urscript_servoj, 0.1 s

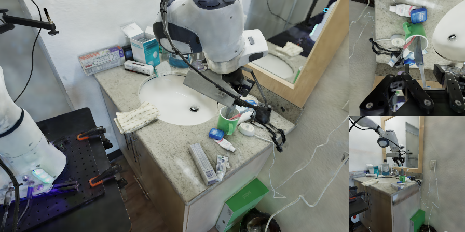R joints 4 6 -24 -128 45 152 -75, 597 -182 215, 48 16 -86, -31 95 0, 52. Camera 196 -518 590, 36 62 -70, 86 -50 1
servoj([0.0726, 0.1022, -0.4222, -2.2354, 0.7835, 2.6483, -1.3109])
rq_move(106)

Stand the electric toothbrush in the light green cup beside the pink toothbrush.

servoj([0.0822, 0.0861, -0.4352, -2.2448, 0.7643, 2.6315, -1.2905])
rq_move(105)
